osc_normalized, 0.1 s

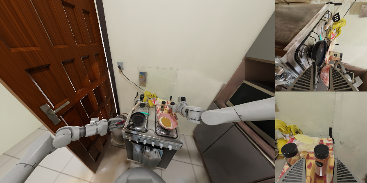R 627 -321 139, 82 -9 -57, -12 -99 -1, 70. L 453 152 123, 51 -78 -35, 32 -20 92, 38. Base. Camera 51 25 665, 85 -1 -53, 0 -100 0

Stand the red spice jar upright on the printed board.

[0.006, -0.001, 0.024, 0.001, -0.005, -0.001, -0.21, 0.000, 0.000, 0.000, 0.000, 0.000, 0.000, 0.34, 0.000, 0.000, 0.000]
